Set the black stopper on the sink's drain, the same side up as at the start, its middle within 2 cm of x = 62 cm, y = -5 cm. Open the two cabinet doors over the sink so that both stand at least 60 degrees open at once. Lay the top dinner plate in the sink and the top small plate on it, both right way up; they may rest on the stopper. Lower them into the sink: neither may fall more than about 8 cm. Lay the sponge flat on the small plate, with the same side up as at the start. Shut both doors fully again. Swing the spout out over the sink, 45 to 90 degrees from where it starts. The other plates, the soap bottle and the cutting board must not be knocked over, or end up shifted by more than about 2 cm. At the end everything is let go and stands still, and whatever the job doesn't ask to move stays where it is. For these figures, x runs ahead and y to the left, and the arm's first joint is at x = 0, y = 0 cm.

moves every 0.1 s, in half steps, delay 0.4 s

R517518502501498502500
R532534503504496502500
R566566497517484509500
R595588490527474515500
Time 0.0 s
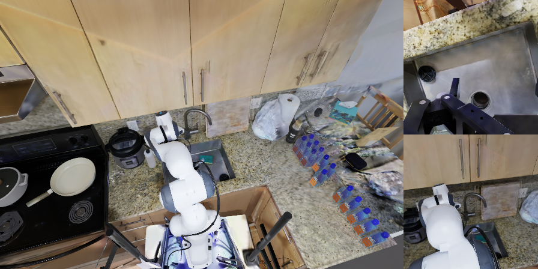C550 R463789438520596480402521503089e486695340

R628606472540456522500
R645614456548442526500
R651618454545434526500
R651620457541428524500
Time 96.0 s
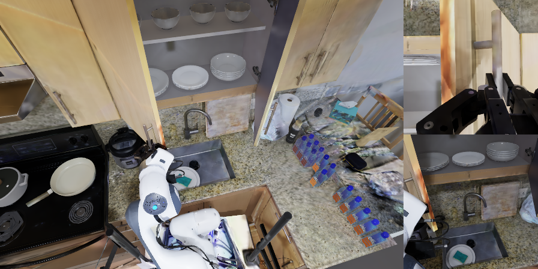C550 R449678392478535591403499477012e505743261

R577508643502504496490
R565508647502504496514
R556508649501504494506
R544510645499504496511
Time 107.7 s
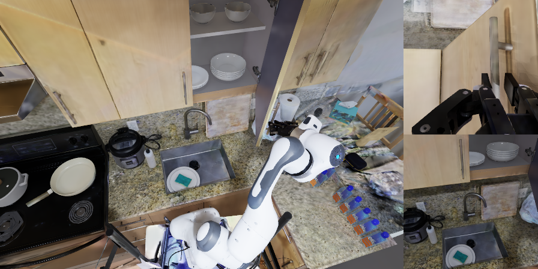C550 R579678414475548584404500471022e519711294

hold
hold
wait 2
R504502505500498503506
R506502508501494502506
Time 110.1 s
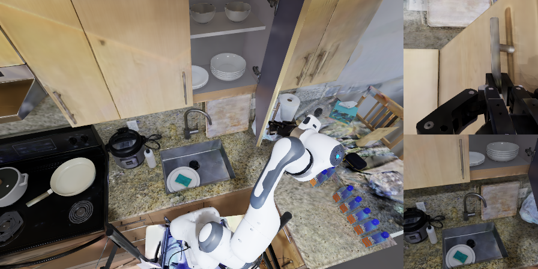C550 R580680416472547584405499469012e521712294

R496500501
R496500501
R496500501
R496500501
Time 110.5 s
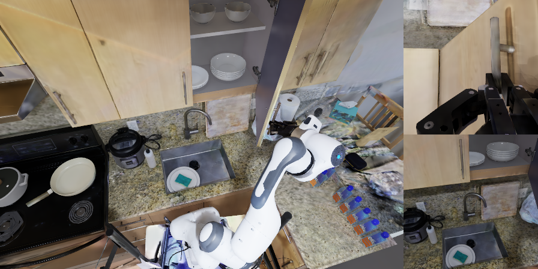C550 R580680416472547584405499468012e521712294

R496500501
hold
hold
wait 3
R477500503500504500490
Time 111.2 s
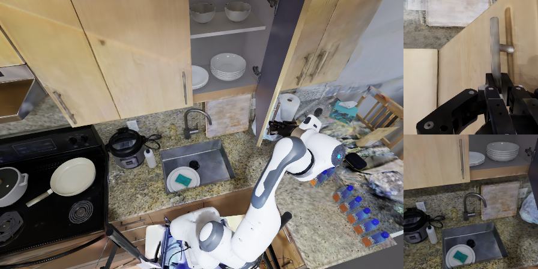C550 R579680416471547583405499468012e521712294

R454500505500508500490
R414500513500510500490
R383502522503512500490
R358502536504512502490
R346502545507512502490
R344502559507512502490
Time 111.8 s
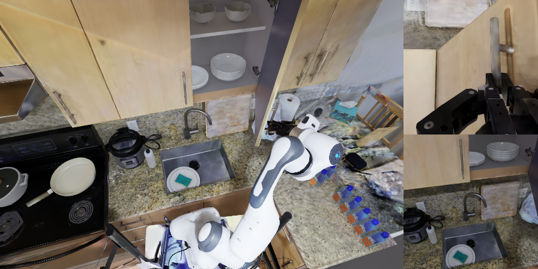C550 R575680416472549583405499469012e518712293

R350502567508512501490
R360502577508512501490
R371504582508514501490
R383504587508516501514
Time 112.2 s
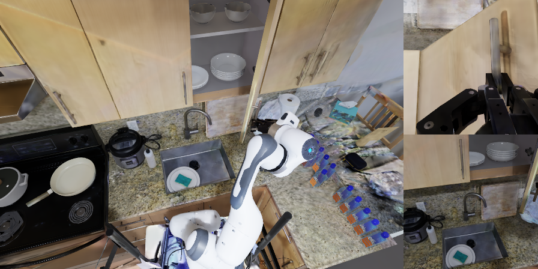C550 R554680421475550583404499472012e508712288

R394504592507516500500
R406504595504516499510
R413502597504516499500
R424494591506516498500
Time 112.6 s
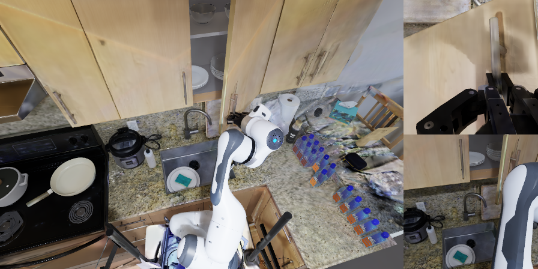C550 R532679433477549584403499474012e503711287

R433490587507514500500
R444488578507514500511
R453484574507512500511
R460478566507512500516
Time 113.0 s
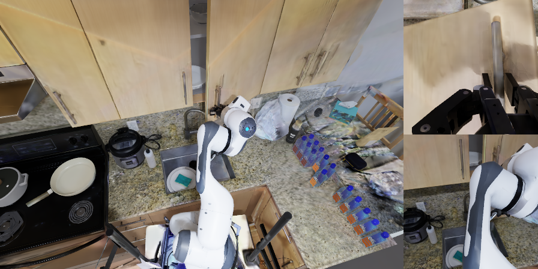C550 R515682451481550585402499479022e499706294

R465472560507510500508
R472468552507510500512
R477468545509510498505
R479466539509508498509
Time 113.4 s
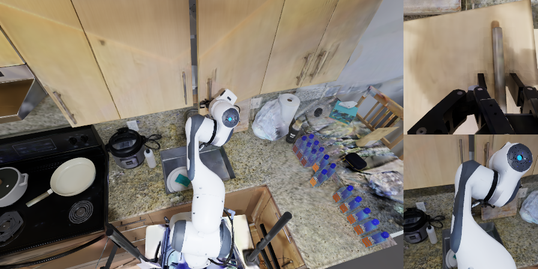C550 R508685463483550585402499482033e498702301

R483466533509508498505
R485466527509508498508
R486464521509508498500
R488464514509506498505
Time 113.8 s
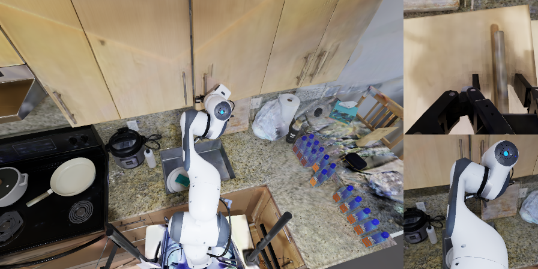C550 R504686471485550585401499484046e496700308

R490464510509506498500
R492464506509506498500
R491464505509506498500
R489464506509506498500
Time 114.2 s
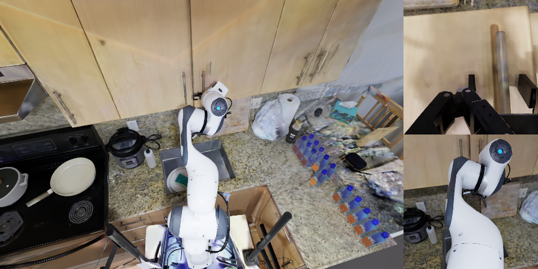C550 R502686476486551585401498484054e496698312

R489464506509506498500
R489464506509506498500
R489464506509506498500
R491464505509506498500
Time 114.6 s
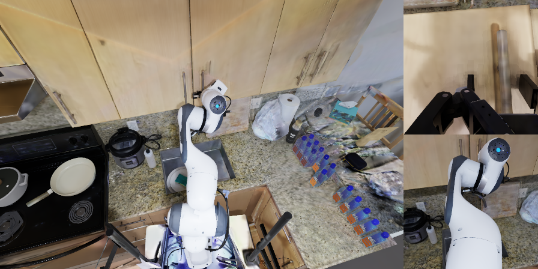C550 R502686479486551585401498485057e495697314

R491464505510506497500
R491464505510506497500
R491464505510506497500
R491464505510506497500
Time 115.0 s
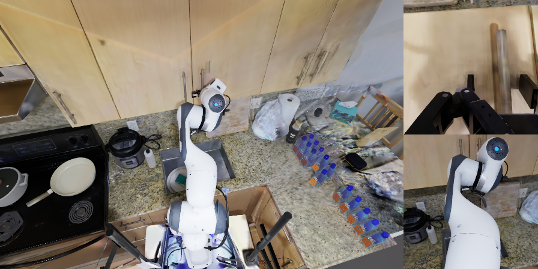C550 R501686480486551585401498485057e495697315

R491464505510506497500
R491464505510506497500
R491464505510506497500
R491464505510506497500
R491464505510506497500
R497464482510506497500
R501462462510506497500
R505448431510506497500
R507434404510506497500
R509452387512506496500
R513476382514508495500
R520530394517510492500
R525574408520512490500
R534622436521508489500
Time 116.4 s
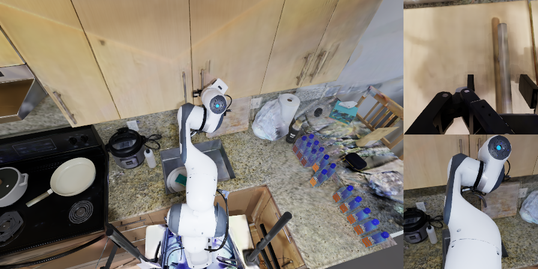C550 R504680474487548587401498486057e495699310

R540654460522502486500
R544670491516492488500
R538670516513484490500
R531658544508474497505
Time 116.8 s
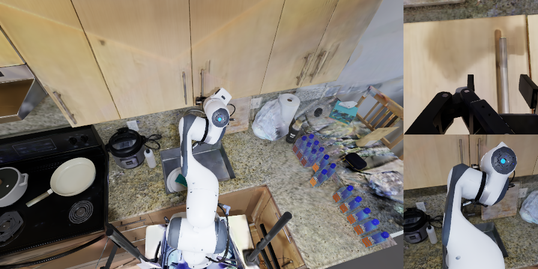C550 R510691465492543590400501491057e497703299

R527646565503468498505
R527634585499462498505
R528628599496458498500
R528618612492454499500
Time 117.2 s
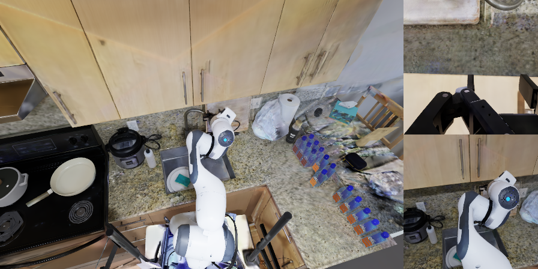C550 R518717468489543590401504486057e506705299

R529616619489450499500
R527614623486446495500
R525616625485444494500
R515618622484440489500
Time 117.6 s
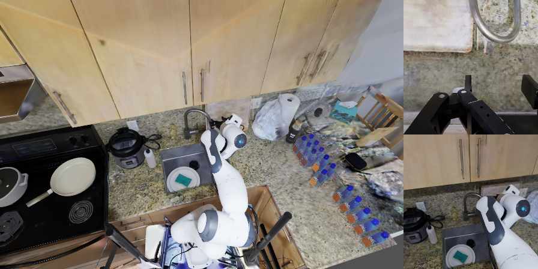C550 R525743480472548583406501467062e525707314

R507580591489456489500
R503592589486452485500
R488596583488452484500
R480612589486450485500
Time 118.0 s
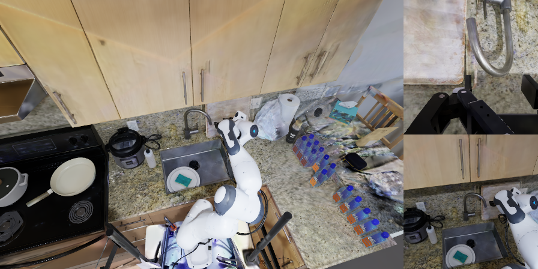C550 R530765497452557567418498443062e538710337

R465600582492462493500
R460586573494474499500
R469560549497484502500
R481542527498490504500
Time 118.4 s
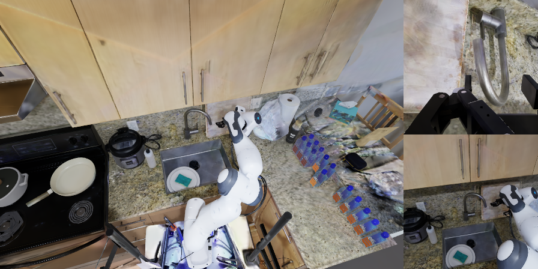C550 R530778509445568549435501424062e542719359

R488530514498494504500
R490526507
R488528507
R484530505
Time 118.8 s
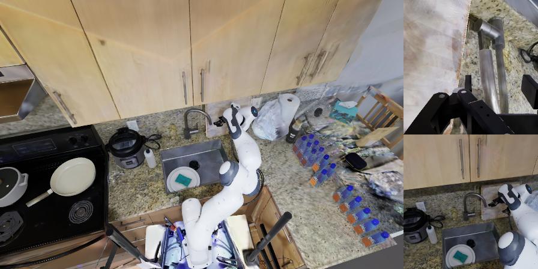C550 R527784516442569544440501420062e544725369

R483528508
R488520507
R495510506
hold
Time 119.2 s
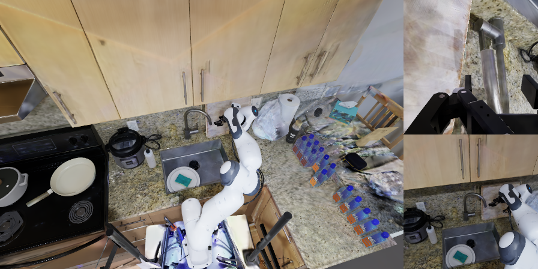C550 R527785516442569543441501419062e545727370

R503494500
R502492499
R499494498
R498496497
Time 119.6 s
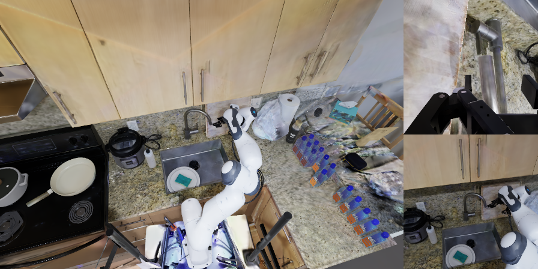C550 R526788517440568542443499418062e546729372

R498498497
R499498496
R499500496
R499500496
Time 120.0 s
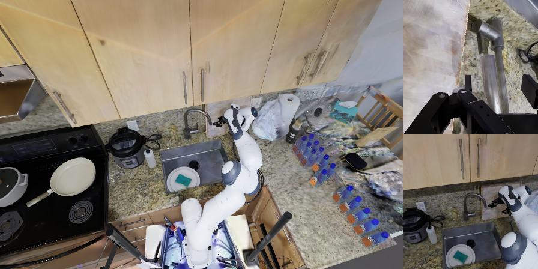C550 R526787517440568542442499419062e546729372

R501500494
R501502494
R499502496
R499504496
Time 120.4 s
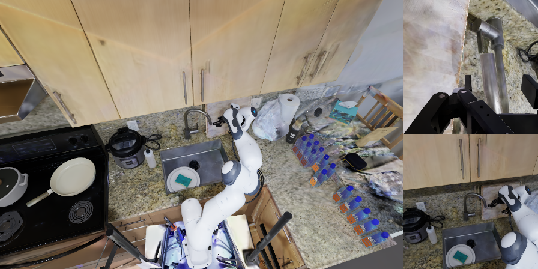C550 R526787517440568542442499419062e546729372

R502504496
R502504496
R503502498
hold
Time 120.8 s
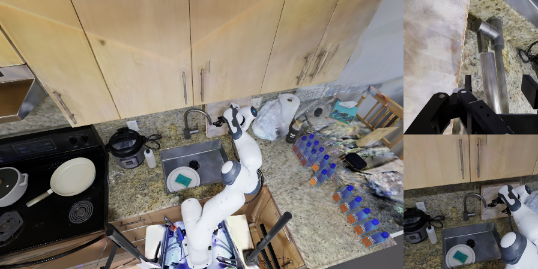C550 R525787517440568542442499419062e546729372

hold
hold
hold
hold
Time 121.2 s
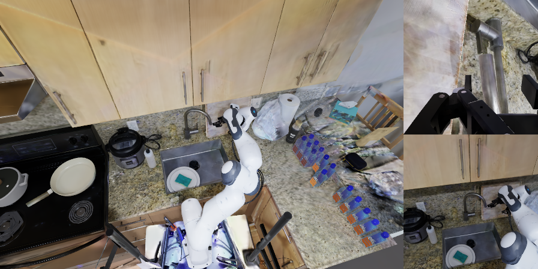C550 R526787517440568542442499419062e546729372

R486516511
R473530521
R456550534
R445564547
R445564547
R452558542
R464538515502504503489
R473524491502508503489
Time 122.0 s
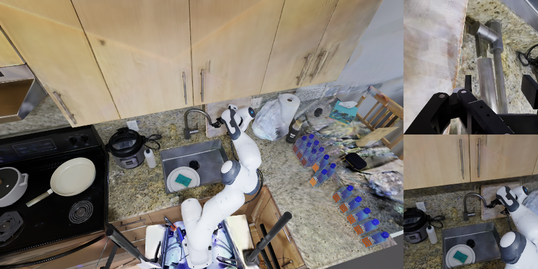C550 R521792518441570541442500419062e545730373

R467512454502514503490
R457504425500518503500
R438502399498520501500
R421502387497522500500
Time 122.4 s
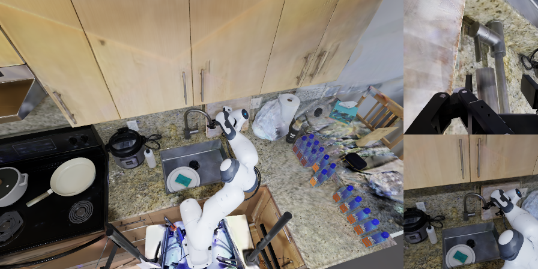C550 R515799521442569543441500419052e545731375

R407504390496524498500
R398508394496526498500
R392508409496526498500
R391508420496528498500
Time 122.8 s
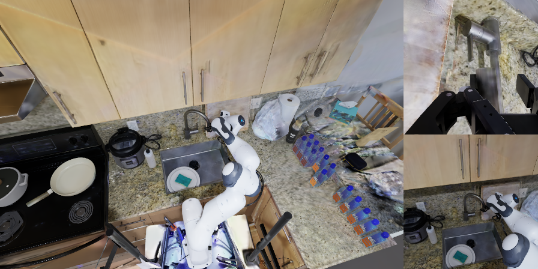C550 R508798512444567549434500425051e546725366

R396504441496526498500
R404502458498524497500
R422498474499520498500
R435494487499518498500
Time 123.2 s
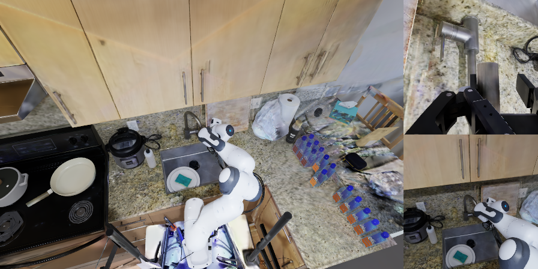C550 R491799498450567555425499433051e540716357

R450488498500514500500
R455484504501512502500
R483470498501508502516
R504456489502504503516
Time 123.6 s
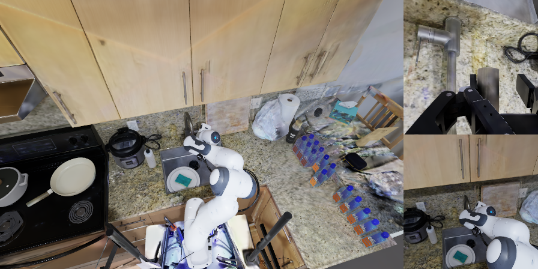C550 R478801491457569558419500441051e532709356

R531434471502502503525
R549418455502500503516
R556406442501498504516
R554396436502496506508
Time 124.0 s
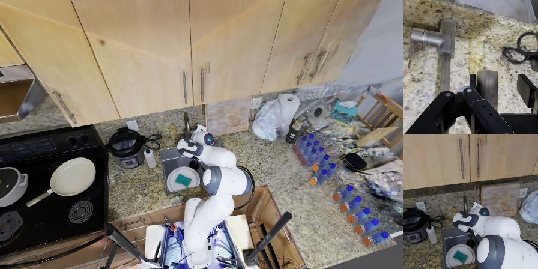C550 R474800490460570560417501444061e526706353

R540402444503496508511
R529408452506494508500
R510426470506494508500
R498442484506496508500
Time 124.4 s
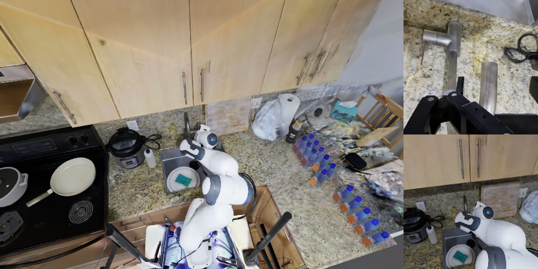C550 R483792482463571559416501446086e526703341

R491452495506496508500
R490458500505496506500
R492458503505496506500
R492458503505496506500
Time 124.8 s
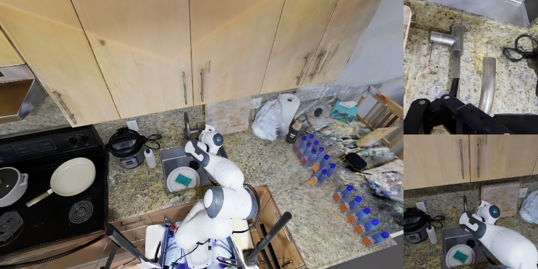C550 R488785476462571559416501445089e528704330

R495462504505496506500
R501470504504498505500
R502482503
R501494502
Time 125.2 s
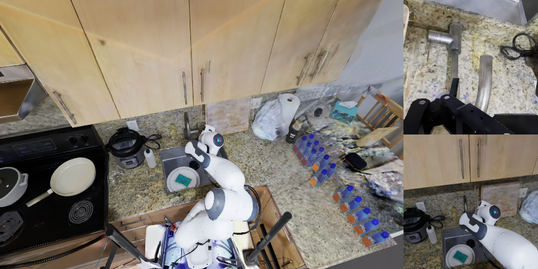C550 R486783475460570559417500444089e529705328

hold
R500506503
R500506503
R500506503
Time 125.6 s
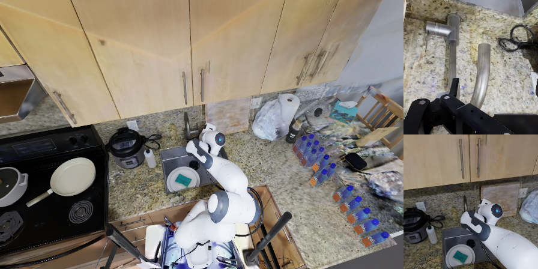C550 R487779475458568560417499444089e531706327

R500506503
R500504503
R500504503
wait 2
R500498503
R500496503
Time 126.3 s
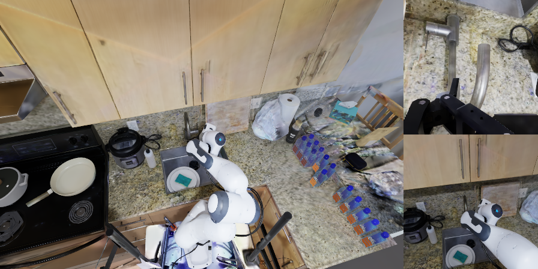C550 R487780475458568560417499444089e531706327

R500496503
hold
hold
hold
hold
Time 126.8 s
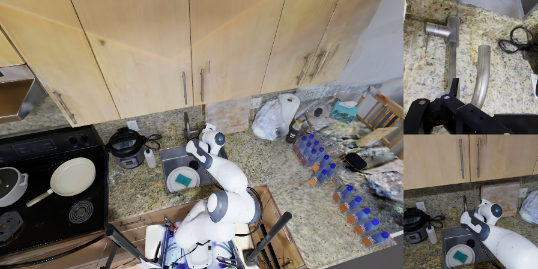C550 R487780476459569560417499444089e530705327

hold
hold
hold
hold
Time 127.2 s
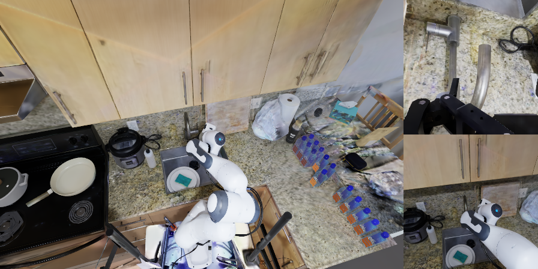C550 R487780476459569560417499444089e530705327

hold
hold
hold
hold
